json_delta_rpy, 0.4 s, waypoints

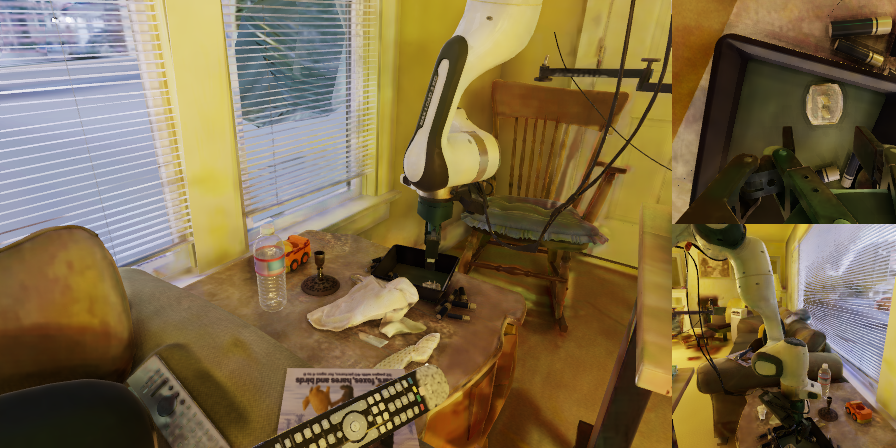R 511 -42 70, 2 -2 -100, -38 92 -2, 49. Camera 203 788 544, 52 -75 -40, -83 -56 -1

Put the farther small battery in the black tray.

{"arm": {"position": {"x": 52.3, "y": -13.9, "z": 32.3}, "rotation": {"roll": 1.3, "pitch": 1.2, "yaw": -15.6}, "grip": 0.55}}
